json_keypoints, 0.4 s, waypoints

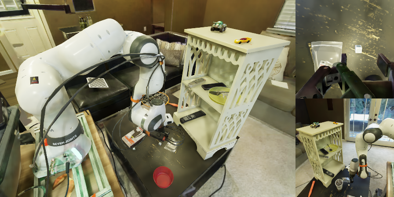R 473 24 101, 11 3 -99, -47 88 -2, 52. Camera 83 -496 912, 41 70 -59, 86 -51 -2
{"arm": {"points": [460.4, 19.8, 220.7, 490.4, -7.8, 102.2, 456.5, 55.5, 100.7]}}

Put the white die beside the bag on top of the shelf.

{"arm": {"points": [468.8, 27.6, 203.9, 500.6, 4.2, 84.9, 465.6, 67.6, 85.1]}}
